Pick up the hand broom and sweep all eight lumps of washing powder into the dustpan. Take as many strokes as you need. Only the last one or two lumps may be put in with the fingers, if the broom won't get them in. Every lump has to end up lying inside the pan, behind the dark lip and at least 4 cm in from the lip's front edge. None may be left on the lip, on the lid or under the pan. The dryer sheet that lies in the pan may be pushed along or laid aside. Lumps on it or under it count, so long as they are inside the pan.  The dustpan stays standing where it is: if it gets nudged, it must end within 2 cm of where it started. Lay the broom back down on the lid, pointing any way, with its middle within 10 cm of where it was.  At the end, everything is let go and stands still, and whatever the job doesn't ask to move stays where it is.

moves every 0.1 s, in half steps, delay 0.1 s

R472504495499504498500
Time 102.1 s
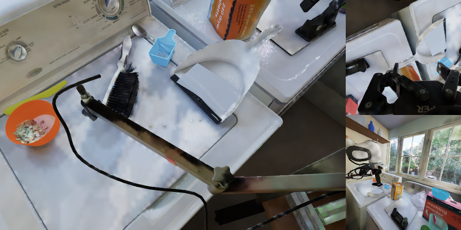C563 R575581352472596508409476466084e652483249

R442508491497510495500
R414512488496514493500
R421508492497512495500
R416508496497512495500
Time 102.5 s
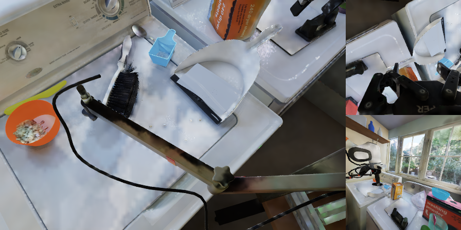C563 R569582350475597508407479470084e649482251

R413508499495514495500
R402508497495516495500
R419506501497512495500
R418508501496512493500
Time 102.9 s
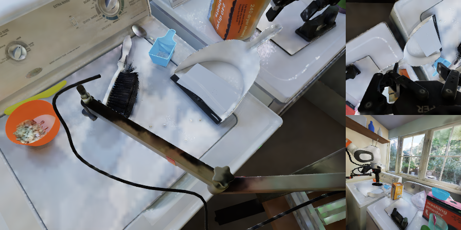C563 R557584347478597508405480476084e644480256

R416510502496514493500
R407510502495516491500
R425508506496514493500
R423508506496514493500
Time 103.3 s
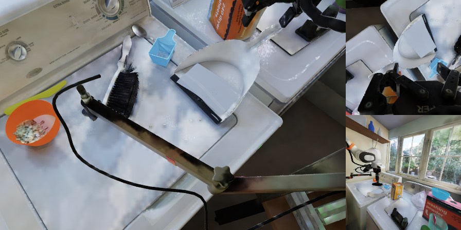C563 R545585345481598507403483483084e637479263

R419510507496514493500
R408510504495516491500
R424508504496512493500
R422510502494514493500
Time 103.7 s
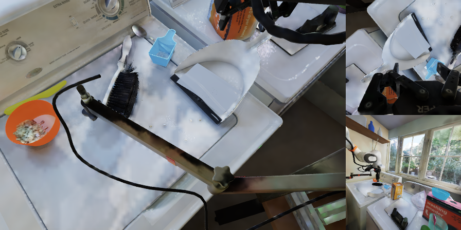C563 R533587343484599507402485489084e631479270

R420510503494516491500
R411510499493516489500
R427506499494512491500
R423508500494514491500
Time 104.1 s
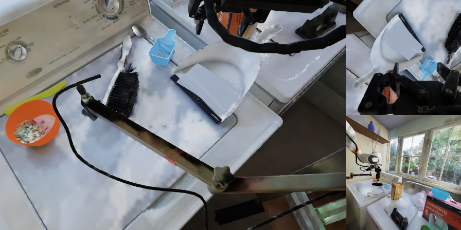C563 R522589342487599506401487496084e625480279

R421508498493516489500
R410508495493516488500
R424506496493512489500
R420508495491514490500
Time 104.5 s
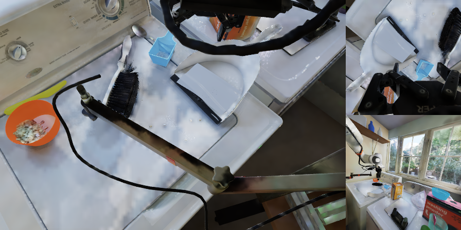C563 R511590341491599505400491502084e618482289

R415510494493514489500
R409510493493516489500
R422508494494512491500
R431510498494512491500
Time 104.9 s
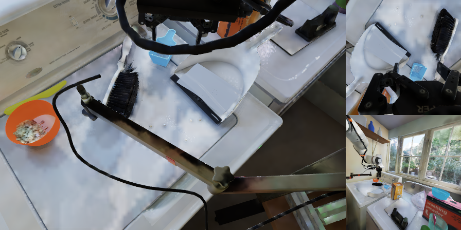C563 R500592338494600503401494509084e611487298

R443508503495512491500
R450506505497510490500
R454504504498510492500
R462502504498508492500
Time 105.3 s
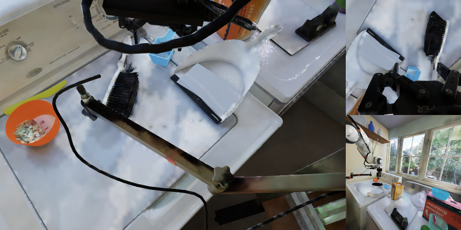C563 R491593337496600501401496513084e604492303

R468502504500506492500
R475502507500506492500
R477500506500506494500
R479500506500506494500
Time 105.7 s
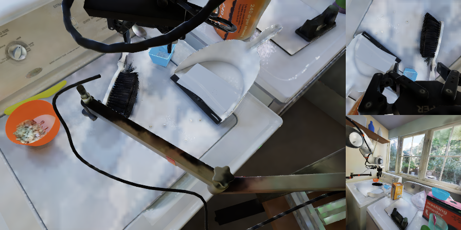C563 R486594337497600499401497516084e600495305

R481500505500506494500
R487500506500504494500
R491500506502504493500
R498500507502502493500
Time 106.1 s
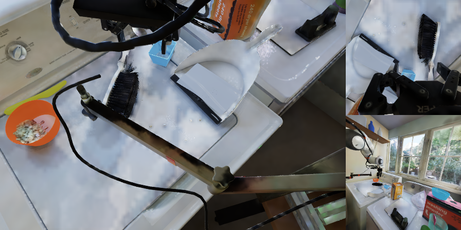C563 R484594336497600499402498517084e598497306

R500498508502502493500
R502498508502502493500
R502496508503502495500
R500498506
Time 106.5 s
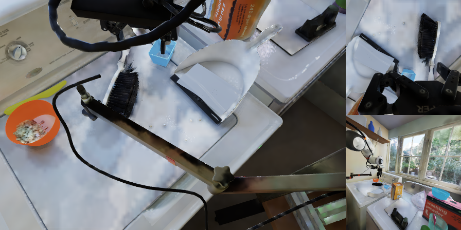C563 R483594337499600499402499518084e597498307

hold
hold
hold
hold
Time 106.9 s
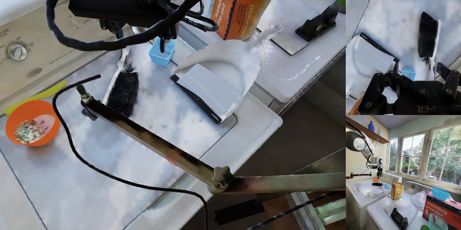C563 R483594337500600500402500518084e596499307

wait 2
R484522494
R466546488500502500500
R448568483500504500500
R453558488
R445562488
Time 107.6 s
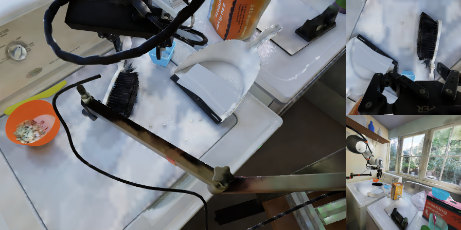C563 R481599335502600500402502519084e593502308

R438562492499504504500
R430568492500506506500
R441554495500504506500
R445562494500504506500
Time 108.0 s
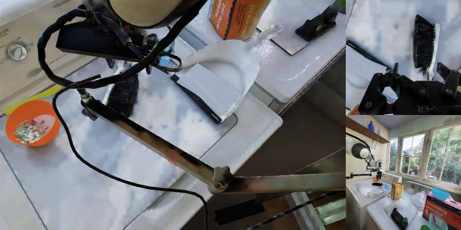C563 R474609333503600500402503521084e586509309

R449566497500504506500
R454564498500502506500
R463564500500502506500
R471558501500500506500
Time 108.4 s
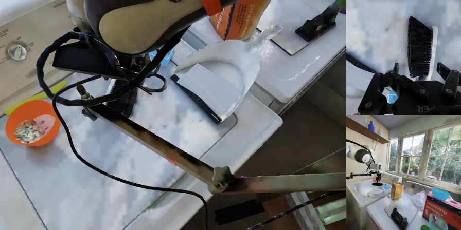C563 R470619332503600500403503522084e580516309

R478550504500500506500
R483540505500500506500
R483530505500500508500
R485522504500500508500
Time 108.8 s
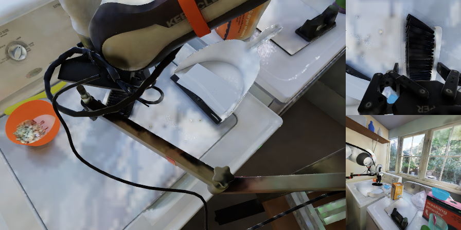C563 R468626332503600500403503522084e578521310

R488522503500500506500
R490522501
R488522501
R488522501500500506500
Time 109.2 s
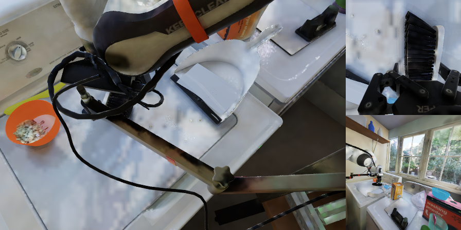C563 R468630332503600499403503523084e577522311

R488516501502500506500
R488510501502500506500
R488504501502500506500
R488500501500500506500
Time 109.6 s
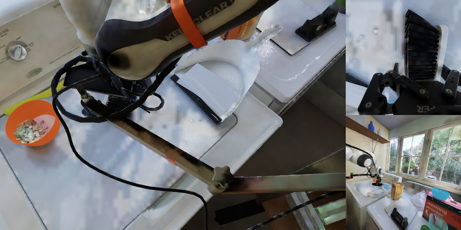C563 R468632332503600500403503522084e576523311

R488500501500502506500
R490500503
R496502499
hold
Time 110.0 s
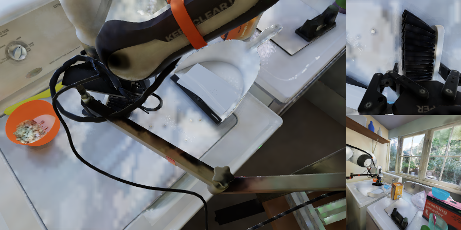C563 R466632332501600500403501523084e576523311

hold
hold
hold
hold
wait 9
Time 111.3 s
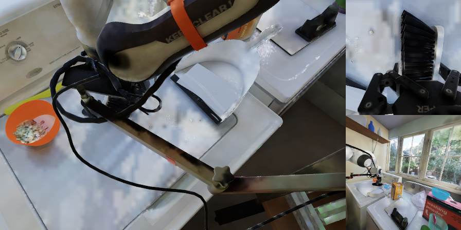C563 R466632332501600500403501523084e576523311

hold
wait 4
R502496501500498500460
R502496501500498500460
R502498501500498500460
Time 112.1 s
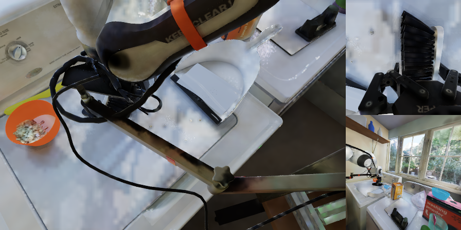C563 R466632332500600500403501523077e576523311

R502498501500498500460
R501498502500498500460
R501498502500498500460
hold
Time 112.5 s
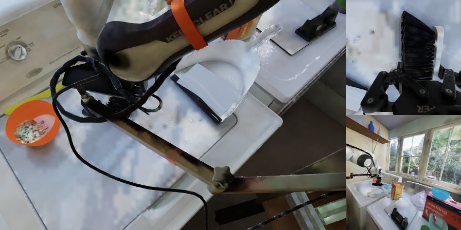C563 R466632332501600500403501523072e576523311

hold
hold
hold
hold
hold
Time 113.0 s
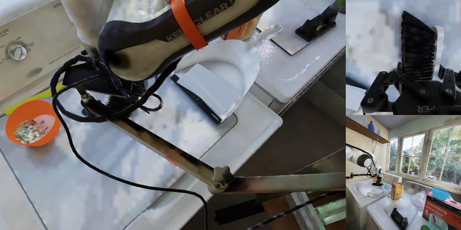C563 R466632332500600500403501523072e576523311

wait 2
R501456498
R501412498
R523408492499490504490
R547420483498478507490
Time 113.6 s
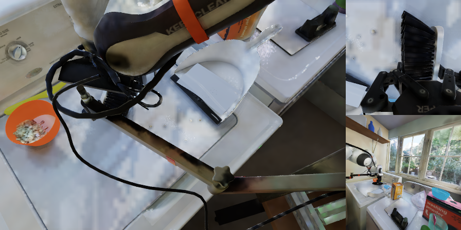C563 R465627333498600500402499522072e578520310

R576458475494466510490
R594490471495458514490
R603508468494454516490
R607512465494452518490
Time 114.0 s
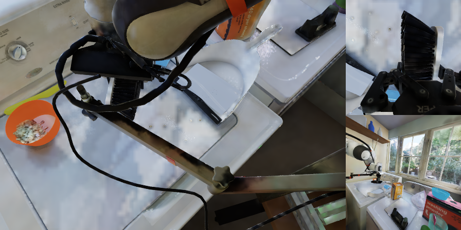C563 R473619330492600497400493505072e587509311

R604508464494450518490
R602502464497450519490
R598498465497452519490
R594496464497452521490
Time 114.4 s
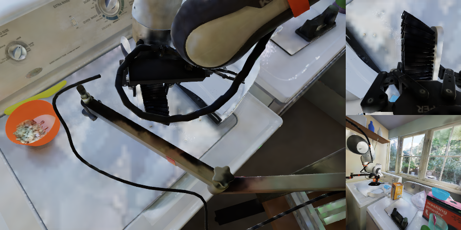C563 R487622325485598489403483481072e598501313

R592494465497452521490
R585494469497452521490
R561490480500466516490
R547492483502470514490
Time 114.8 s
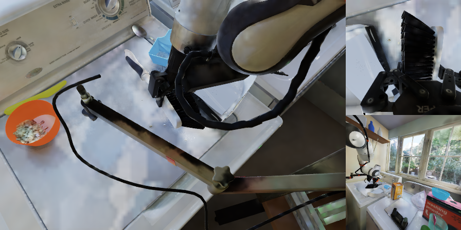C563 R501624320479596481413473459072e609495313

R533492485502474514490
R525492485500474515490
R514490490501480512490
R503492497500488508490
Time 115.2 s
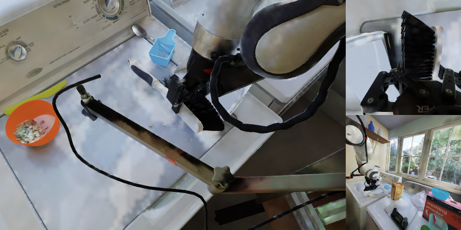C563 R509626318477595477421468448072e614493314

R492496500502494506490
R484496500502498506490
R480498501502500506490
R478502504
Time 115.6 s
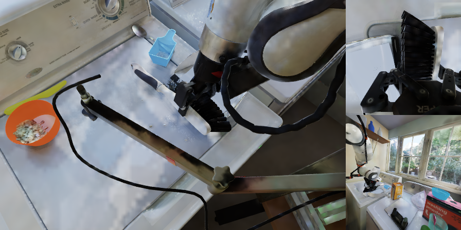C563 R512627317477594477423468445072e616493315

R479506506
R474504505
R472500503
R469496502502498506490
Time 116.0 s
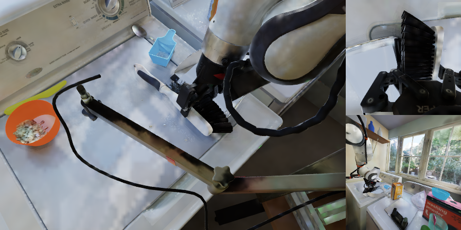C563 R514629318477594477422468446072e616493315

R469494502
R471494501
R472494503
R474494503
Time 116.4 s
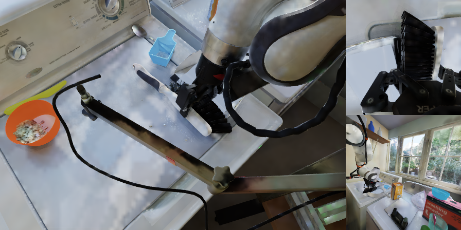C563 R513629317476594477423467446072e615493315

R476494504
R483496505
R491498505
hold
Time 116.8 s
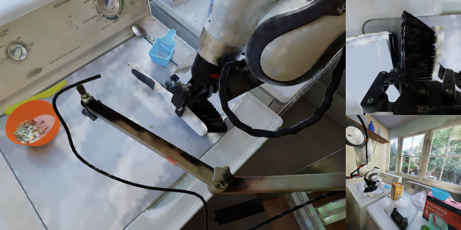C563 R510628318474594477424466445072e614494316

hold
hold
hold
hold
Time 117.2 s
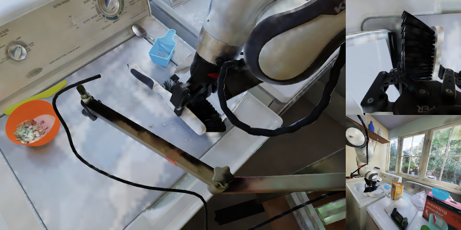C563 R509629318474594477424466445072e614495317

hold
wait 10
R502502499
R502506499
R502510499
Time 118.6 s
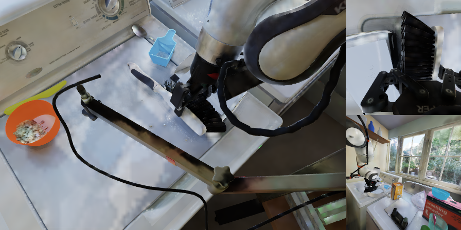C563 R510629318475594477424466445072e614495317

R502514499
R502518499
R500520500
R498522499
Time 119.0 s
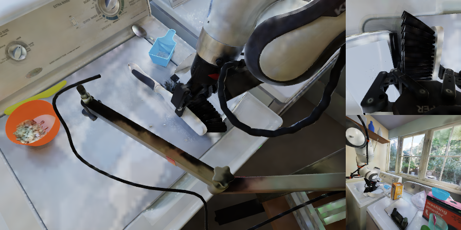C563 R510629318475594478423467445072e614495317

R495522497
R493520498
R493518498
R494518500
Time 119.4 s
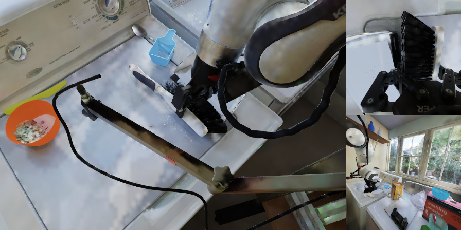C563 R511630318476595478423468445072e614495317

R494516500
R492514500
R492514500
R500500500500500500490
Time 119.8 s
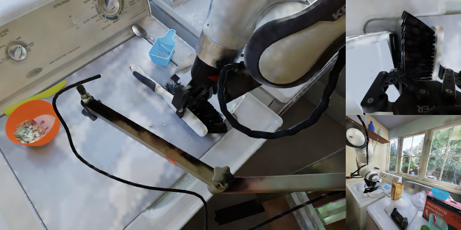C563 R511631318476595478423468445072e613495317

R500500500
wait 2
R490500492
R481502484
R471502477500500500490
R466502472
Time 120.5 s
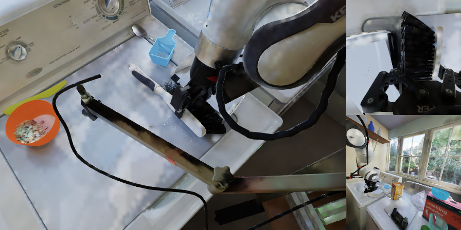C563 R510631317476595478423468445072e612495316

R461500471499500502490
R459500472
R468504482
R469508486
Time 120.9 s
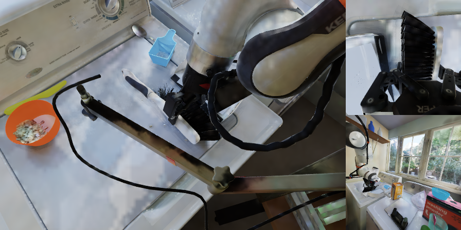C563 R505630313476595478423468444072e609496315

R472512487
R471512485
R475512486
R477512485
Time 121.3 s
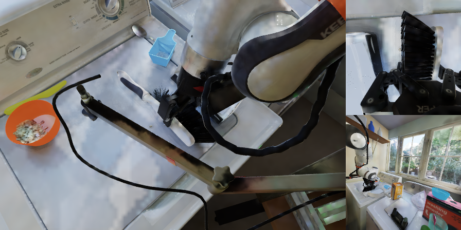C563 R502630312476595479423468444072e608496314

R477512485497500503490
R477514483
R476514481
R479512483
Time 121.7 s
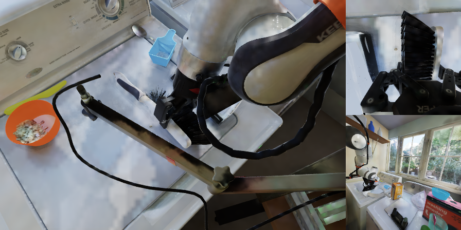C563 R500630310476595480423468444072e606496314

R484512486
R489514489
R492514492
R492514494
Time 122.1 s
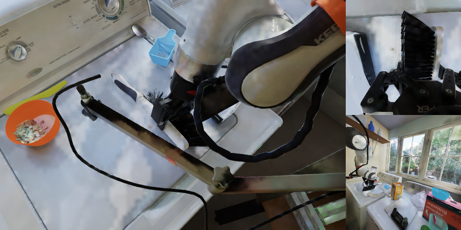C563 R499630309475595479424468444072e606497313

R500500500500500500490
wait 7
R502478499
R503456497
R506452492502486499490
R514454490504472499490
R522464488506458498490
R525474487508452498490
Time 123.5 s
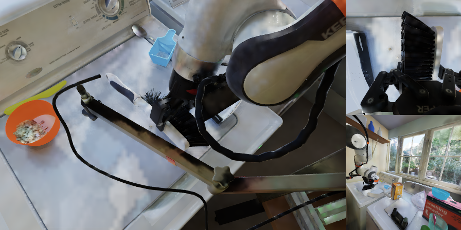C563 R499627307476595478428468439072e607496313

R527480486508448498490
R527484486508446498490
R527484486508444500490
R525484485508444500490
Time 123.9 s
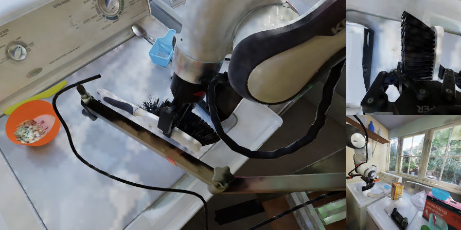C563 R502626304483596476444471422072e608495313

R523484486508444500490
R523486486508444500490
R521486486508444500490
R521486486508442500490
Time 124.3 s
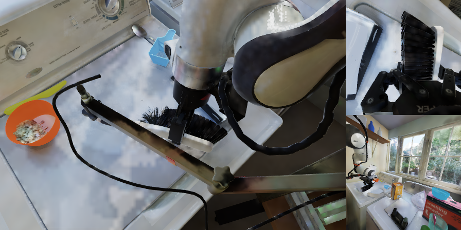C563 R505626301489597477467475409072e608495313

R521486486506442500490
R519486485506444500490
R519486487506444498490
R519486485506444498490
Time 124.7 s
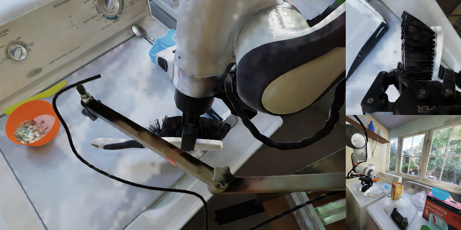C563 R509626298496598479492479403072e608495312

R519486485506444498490
R516488483504442501490
R516488483504442501490
R516490483504442501490
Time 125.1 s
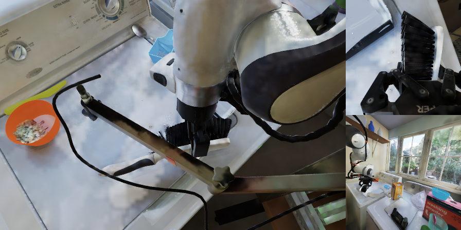C563 R512626295501598482518482403072e608494312

R516492483506444498490
R518494483506444498490
R513498486504456499490
R510502489502468499490
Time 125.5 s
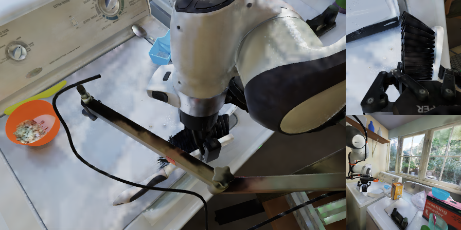C563 R514627293506599487542486410072e608494311

R508508492500476500490
R509510494500480500490
R507512496500482500490
R505510497500486500490
